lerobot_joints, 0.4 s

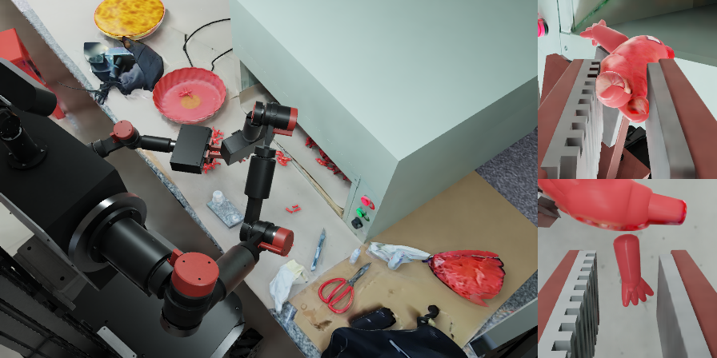R joints 150 -94 -106 -73 31 118 -40, 440 -117 162, 10 28 -95, 95 -32 0, 15. L joints -82 -111 120 -96 -55 36 -105, 430 -75 151, 48 -88 -1, 88 48 1, 11. Camera -122 -639 1248, 43 33 -84, 61 -79 0
{"right_j1.pos": 150.3, "right_j2.pos": -94.5, "right_j3.pos": -106.5, "right_j4.pos": -72.8, "right_j5.pos": 30.5, "right_j6.pos": 118.5, "right_j7.pos": -40.0, "right_grip.pos": 22, "left_j1.pos": -81.7, "left_j2.pos": -110.7, "left_j3.pos": 119.9, "left_j4.pos": -95.7, "left_j5.pos": -55.0, "left_j6.pos": 36.3, "left_j7.pos": -104.6, "left_grip.pos": 16}

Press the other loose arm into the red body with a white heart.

{"right_j1.pos": 149.4, "right_j2.pos": -92.3, "right_j3.pos": -98.8, "right_j4.pos": -76.7, "right_j5.pos": 34.9, "right_j6.pos": 124.6, "right_j7.pos": -42.1, "right_grip.pos": 39, "left_j1.pos": -81.8, "left_j2.pos": -110.8, "left_j3.pos": 120.1, "left_j4.pos": -95.5, "left_j5.pos": -55.5, "left_j6.pos": 36.4, "left_j7.pos": -104.5, "left_grip.pos": 9}
